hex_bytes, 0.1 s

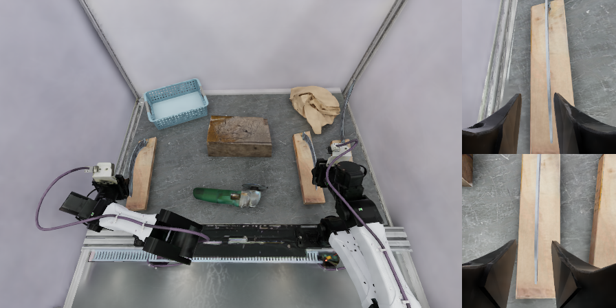R 307 712 327, 0 51 86, 100 1 0, 39. L -433 716 301, -7 36 93, 99 10 4, 35. Camera 855, -3 87 49, 100 3 0

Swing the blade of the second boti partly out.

8008008008008008008C57F08088008057FD7F39A1
